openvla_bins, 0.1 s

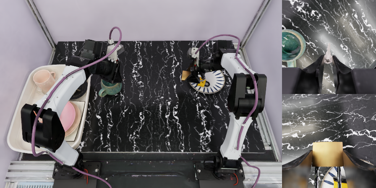R 229 -95 1038, -82 13 56, 21 -85 49, 57. L -98 -69 924, 61 1 79, 72 41 -56, 19. Camera 962, -2 -51 -86

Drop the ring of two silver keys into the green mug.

136 121 132 128 129 130 49 123 122 130 122 117 126 0
